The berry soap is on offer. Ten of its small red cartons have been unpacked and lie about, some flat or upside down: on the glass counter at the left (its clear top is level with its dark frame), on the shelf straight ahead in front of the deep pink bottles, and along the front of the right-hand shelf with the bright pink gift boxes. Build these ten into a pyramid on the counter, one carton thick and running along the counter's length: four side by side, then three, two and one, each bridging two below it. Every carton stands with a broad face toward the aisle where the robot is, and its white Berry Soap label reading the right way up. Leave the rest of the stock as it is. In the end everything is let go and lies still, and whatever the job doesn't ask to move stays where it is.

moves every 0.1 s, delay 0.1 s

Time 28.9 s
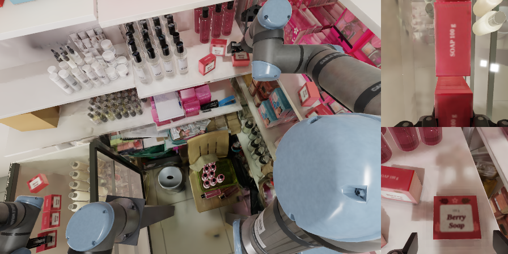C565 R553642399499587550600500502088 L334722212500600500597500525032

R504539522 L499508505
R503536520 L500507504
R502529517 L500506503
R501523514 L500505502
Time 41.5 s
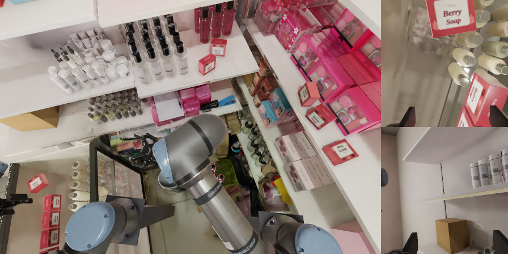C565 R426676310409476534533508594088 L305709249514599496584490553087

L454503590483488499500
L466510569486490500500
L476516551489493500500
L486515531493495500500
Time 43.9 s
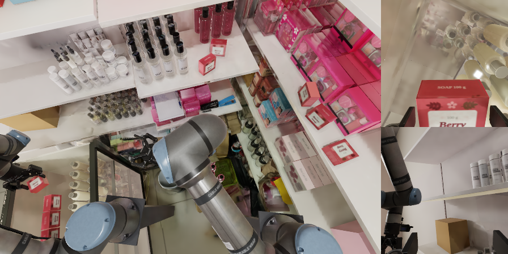C565 R426676310409476534533508594088 L293731274517596480576500565087

L501502498
L500501499500500500460
L501499499500500500460
L502497499500500500460
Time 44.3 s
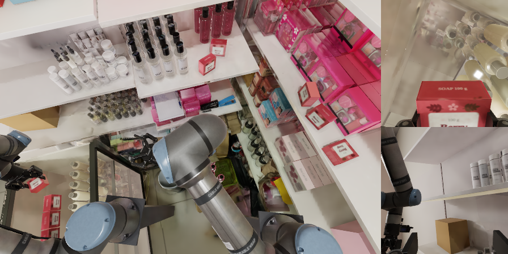C565 R426676310409476534533508594088 L293732273517596480576500565069

L501497499500500500460
L501497499
L500497500
L500498500
L500498500
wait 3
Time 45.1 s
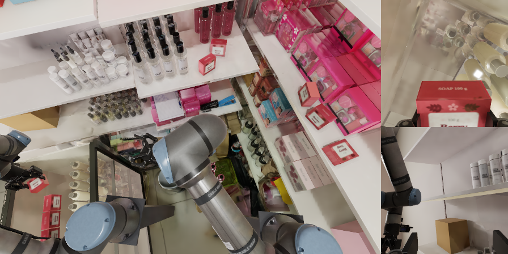C565 R426676310409476534533508594088 L293731273517596480576500564069

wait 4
R512496509499502498500 L500487500501501500490
R524492519498505497500 L500473499501502499490
R545485535497510494500 L502465492507511493490
R562479547497514493500 L504461486512519487490
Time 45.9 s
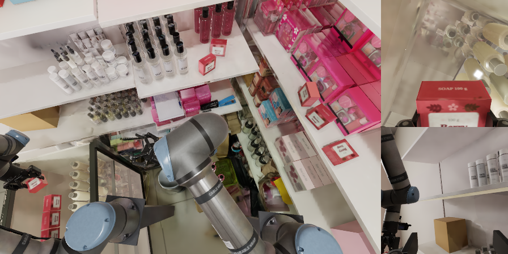C565 R429675312409478535534508594088 L293728273517597480577499564069

R576475557496517491500 L507461478520530481490
R585472563495519490500 L508461472526539476490
R590470566495520490500 L513462467531545474490
R593469567495520490500 L516463464534548472490
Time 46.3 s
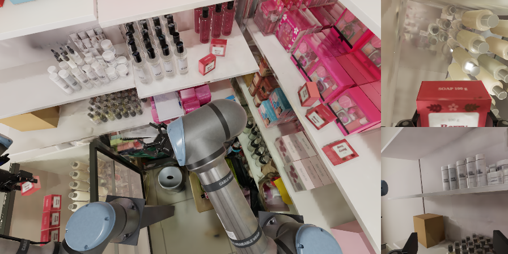C565 R445670325413485548547508588088 L295719268528595489588480544069

R595469567495521490500 L522465462537549472490
R597469567495521490500 L526466461538549472490
R598469566495521490500 L530468461540549473490
R599469565495521490500 L533470460541548473490
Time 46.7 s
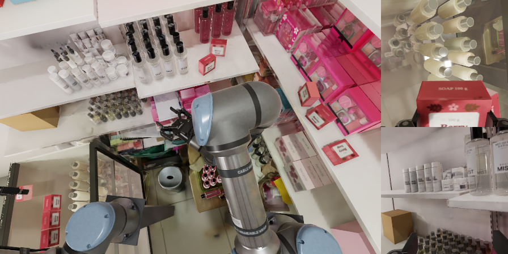C565 R468663341422495563562507578088 L300710259548588500588452496069

R599470564495521490500 L536471461543547473490
R599470564495521490500 L537471461545545473490
R599471564495520490500 L538474464548542473490
R598471564495519491500 L539477466551538472490
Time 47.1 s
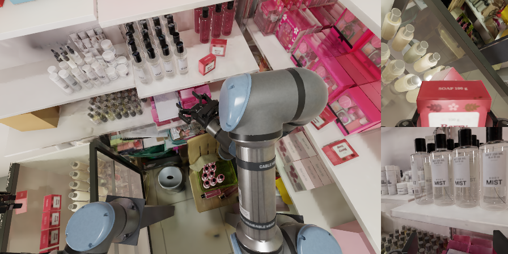C565 R488656356433503574574505567088 L307704251565576504568445452069

R589476561496516492500 L542484472554531473490
R580480557496512494500 L545491478556524472490
R558487550497508496500 L543499485553515475490
R538492546498505497500 L540505491548508477490
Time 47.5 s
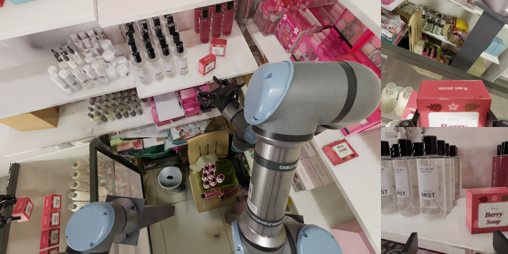C565 R511650371445510583583501555088 L317699243583555509535462415069

R522495533499503498500 L531512496538502482490
R511497522 L524518498529499486490
R505498512 L515515500519498491490
R503498506 L509512500511498494490
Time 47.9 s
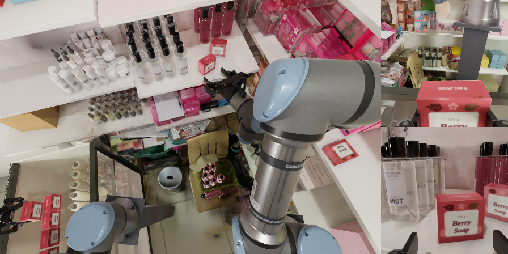C565 R520649381449513585586500552088 L327701241592532521525493403069

R502498503 L505507500506499497490
R501499501 L502504500503499498490
L501503500
L500502500
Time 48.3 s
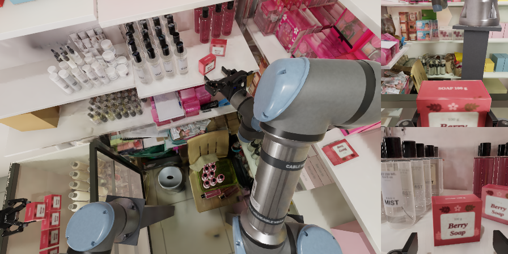C565 R520648383449513585586500551088 L329703241593527524525500403069

hold
hold
hold
hold
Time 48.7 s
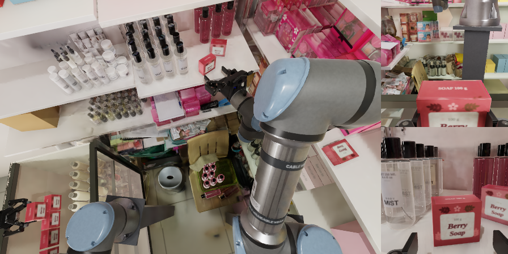C565 R520648383449513585586500551088 L329703241593526525526500403069

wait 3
R496501513 L500504500
R491501527 L500508500
R487503534 L500511500
R483504538 L500512500
R484505533 L500511500
R485505528 L500509500
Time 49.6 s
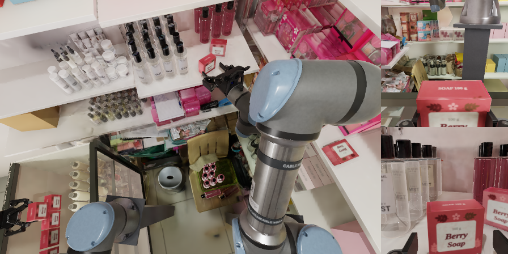C565 R518648389449513585586500551088 L329706241593526525526500403069

R490504519500500500460 L500507500500501501519
R494503511500500500460 L500505500500501501519
R497502506500500500460 L500504500500501500519
R499502503 L500503500500501500519
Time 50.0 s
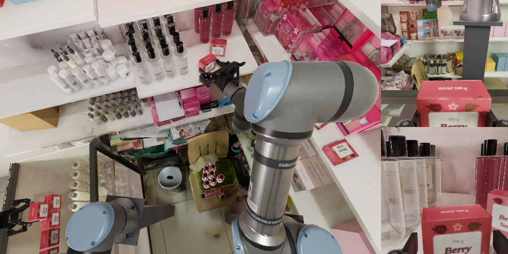C565 R515649394449513585586500551085 L328707241593527525526500403069

R499492501499500500460 L488497497500501500517
R500482500499500500460 L474492494
R500476493499501500460 L470479497497505504500
R500472485500502499460 L469468501493508507500
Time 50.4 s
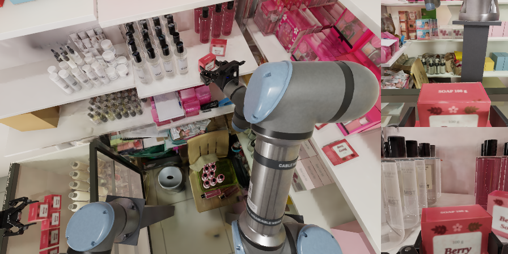C565 R515648395449513585586500551071 L326707241593527524525500403087

R497476474501503498490 L483450514487514514474
R494480466501504497490 L495435527482519520474
R485486458501504495490 L517426540478519524474
R478490453501504495490 L536423549476517526490
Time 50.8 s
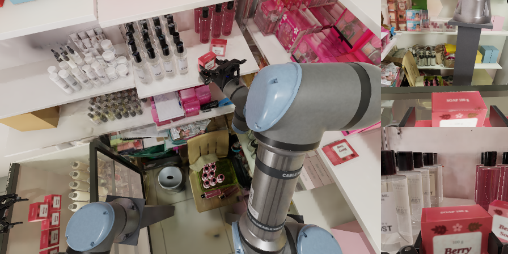C565 R514642390451514586587499549071 L321697243592537511515492401081

R462494451501503494490 L552425554477513528486
R449496450501502494490 L564428557478510528500
R437498451502500493490 L571431559481506529500
R428499451502500493490 L575433560483504529500
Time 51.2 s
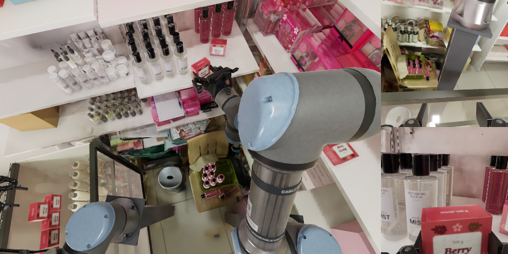C565 R508641380454515587588495547071 L329680255583555493506477403061

R423500451502499493490 L577436560487501529500
R421500451503499493490 L578437560489499528500
R420501451503499493490 L580439561493496527500
R419501451503499493490 L581440561496494525500
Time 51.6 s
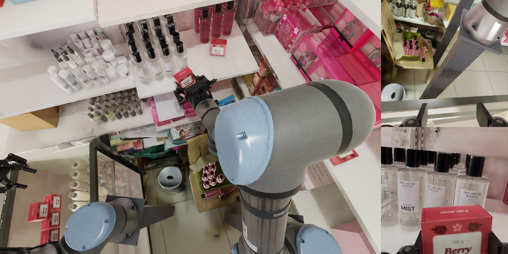C565 R488641367455517588587488547071 L349662272566573480512465407061

R419502450503499493490 L582441561500492523500
R419503450503499493490 L583441561503491520500
R419503449503499493490 L584442561506490518500
R419503449503499493490 L585442561508490516500
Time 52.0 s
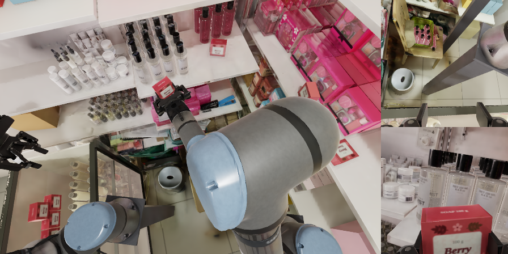C565 R468641355455517588586482548071 L368648287551584482524466409061

R419502449503499493490 L587442560510489514500
R419501449503498494490 L588442559511489513500
R422500451503498494490 L588443558512489512500
R425498452503499495490 L588443558513489512500
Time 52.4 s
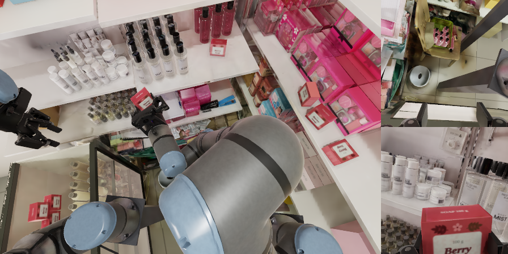C565 R449641343455517588584476548071 L388634302540591492536477410061

R431496456503499495490 L582451553513489510500
R437495459503499496490 L576458548513490509500
R447493465503499497490 L562476537511492506500
R456493471503499498490 L550491528509494504500
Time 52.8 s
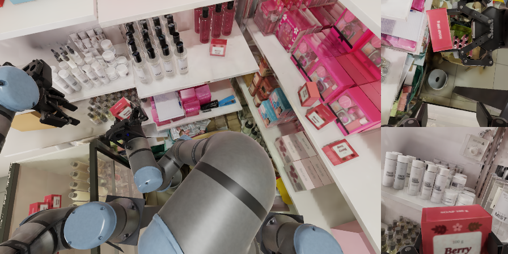C565 R432641332455517588583472548071 L408622316531595505545490411061

R470494480 L534499518506496502500
R481496487 L521502510503498501500
R490498493 L511502505
R495499497 L505502502
